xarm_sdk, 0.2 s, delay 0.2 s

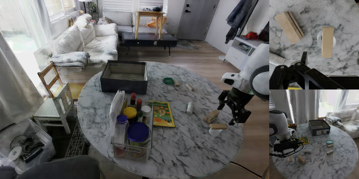R 398 -136 129, 0 0 -100, -81 59 0, 87. Camera 361 470 583, 59 -53 -61, -63 -77 6
arm.set_servo_cartesian([397.6, -136.4, 128.6, 180.0, 0.2, -126.2])
arm.set_gripper_position(845)

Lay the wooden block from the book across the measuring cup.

arm.set_servo_cartesian([398.3, -136.7, 126.8, 179.9, 0.1, -126.1])
arm.set_gripper_position(847)
